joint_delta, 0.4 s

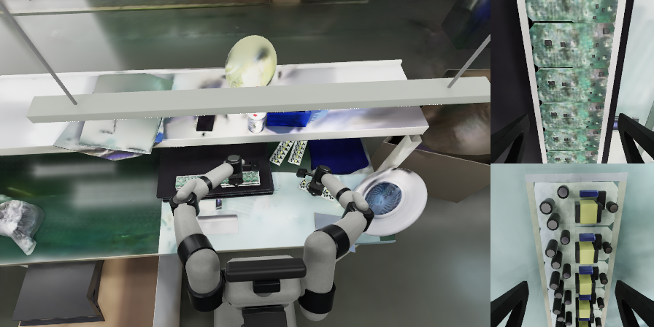R joints -44 41 -58 -67 0 38 -52, 471 -334 22, -1 -2 -100, 88 -48 0, 74. L joints -59 15 -71 -68 -5 43 -63, 517 58 102, 0 -1 -100, -100 0 0, 79. Camera -114 50 1323, 50 -3 -87, -7 -100 0

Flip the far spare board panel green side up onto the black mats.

R507491508512494490505501 L492507497489505510497501
